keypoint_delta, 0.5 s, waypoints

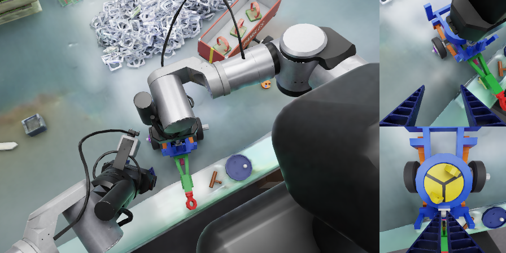R -36 802 260, -2 100 8, 97 0 24, 11. L -135 765 177, 16 82 55, 96 0 -28, 65. Camera 918, 0 94 35, 100 0 0

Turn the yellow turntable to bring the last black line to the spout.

R501500501486500496515499503 L500500500504500499496500502
